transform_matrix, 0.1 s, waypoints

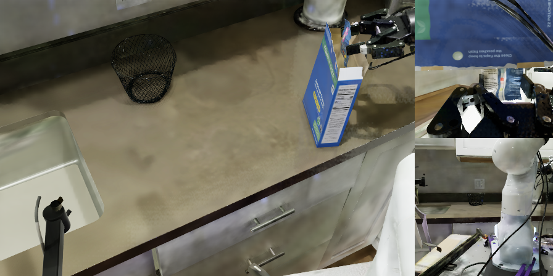R 473 -65 275, 19 94 -28, -98 20 3, 61. Camera -243 352 824, 66 -11 -74, -16 -99 0
matrix: -0.084 -0.979 0.185 0.473 -0.272 0.201 0.941 -0.065 -0.959 0.028 -0.284 0.275; gripper: 0.061

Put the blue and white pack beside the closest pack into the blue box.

matrix: -0.052 -0.982 0.180 0.476 -0.280 0.188 0.942 -0.074 -0.959 -0.002 -0.285 0.274; gripper: 0.022
